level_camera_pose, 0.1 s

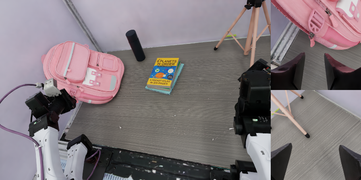R 274 510 345, 73 23 65, 57 33 -76, 86. L -516 519 451, -16 43 89, 98 -1 18, 33. Camera 702, -26 74 62, 94 33 0
R569628336573523565557533424086 L371630363484543589598499518033

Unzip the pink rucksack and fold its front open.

L369629363484539591599500517032
